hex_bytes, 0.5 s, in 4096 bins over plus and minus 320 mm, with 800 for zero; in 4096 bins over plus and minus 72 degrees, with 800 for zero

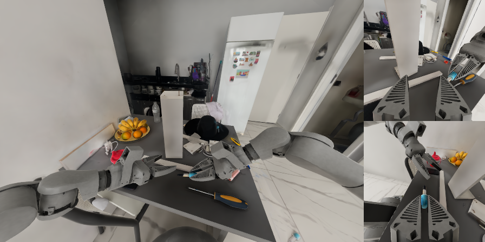R 53 429 304, -75 65 12, 6 -11 99, 20. L -73 410 355, 65 42 63, 72 -9 -69, 99. Base. Camera 524, 0 46 89, 100 0 0

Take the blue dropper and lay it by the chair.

800800800800800800FFF8BCA088A258F8009EA291800800800
